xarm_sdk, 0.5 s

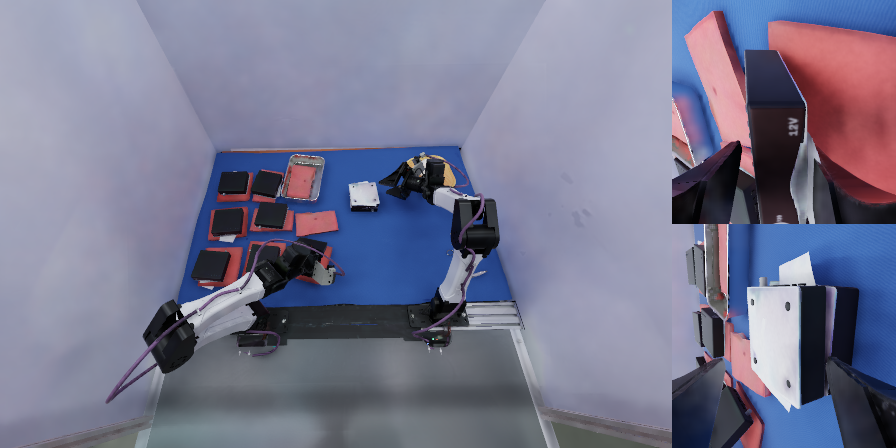R 480 -172 108, 57 71 -41, 1 -50 -86, 70. L 214 130 87, 52 -48 -71, -71 21 -67, 46. Camera -140 45 955, 47 -1 -88, -4 -100 0
right.set_servo_cartesian([479.6, -172.3, 107.6, -115.3, -17.2, -31.0])
right.set_gripper_position(693)
left.set_servo_cartesian([213.6, 129.6, 87.0, -136.5, -13.3, -118.9])
left.set_gripper_position(450)

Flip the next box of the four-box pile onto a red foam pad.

right.set_servo_cartesian([479.5, -172.3, 107.5, -115.3, -17.2, -31.0])
right.set_gripper_position(703)
left.set_servo_cartesian([174.9, 136.8, 60.6, -148.7, -16.7, -115.5])
left.set_gripper_position(707)
